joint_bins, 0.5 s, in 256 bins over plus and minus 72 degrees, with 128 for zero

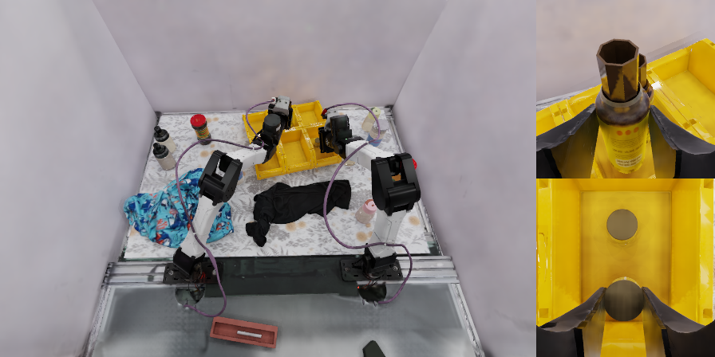R joints 12 111 73 -4 0 1, 490 -196 76, 73 16 -66, 21 -98 -1, 27. L joints -33 141 104 37 -16 2, 610 -30 155, 96 -29 1, -29 -96 -3, 39. Camera -188 19 949, 51 2 -86, -1 -100 -3

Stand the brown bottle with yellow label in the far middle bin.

128 133 124 136 128 128 0 128 134 126 136 128 128 0
